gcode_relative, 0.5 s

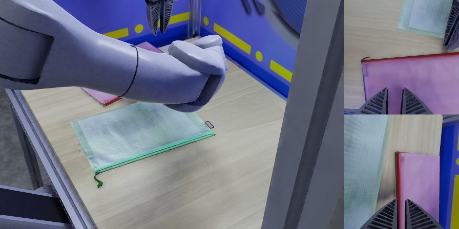R 377 279 50, -19 73 -65, -16 63 76, 11. L 503 371 178, -3 13 -99, -99 -17 0, 22. Camera -5 -750 788, 35 71 -61, 90 -44 0

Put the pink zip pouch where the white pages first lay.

T1 G91 G1 X-0.3 Y7.4 Z-4.6 A0.1 B-0.1 C0.2 S11.2
T2 G91 G1 X0.0 Y0.0 Z0.0 A0.0 B0.0 C0.0 S23.6
